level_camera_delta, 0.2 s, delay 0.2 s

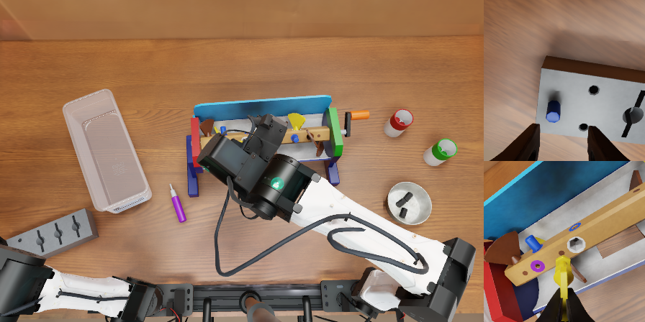R 8 662 256, -11 77 63, 88 37 -30, 3. L -556 814 81, 2 100 2, 85 -3 53, 33. Camera 917, 1 94 33, 100 -1 0

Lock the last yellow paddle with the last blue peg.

R508512503500500493497 L495501493497499501499
